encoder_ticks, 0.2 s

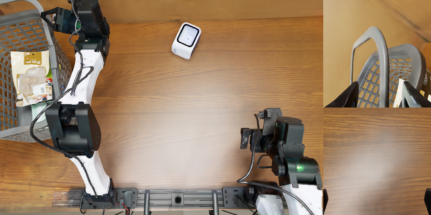R joints -4 41 35 -52 -3 -3, 206 -259 143, 56 0 -83, 1 -100 0, 99. L joints -2 119 100 8 -69 47, 537 392 324, 39 92 -7, 49 -27 -83, 43. Camera 33 34 904, 33 3 -95, -1 -100 -3
2001,2516,2449,1456,2010,2019,99,2030,3396,3191,2136,1262,2588,43

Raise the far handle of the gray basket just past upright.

2001,2516,2449,1456,2010,2019,99,2055,3418,3215,2144,1286,2599,43
